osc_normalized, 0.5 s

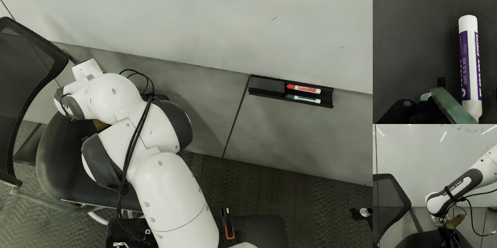R 454 287 -6, -50 -31 -80, -53 85 0, 45. Camera 38 60 992, 46 0 -89, 1 -100 1

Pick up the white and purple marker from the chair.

[-0.002, -0.001, 0.001, 0.000, 0.000, 0.000, -0.06]
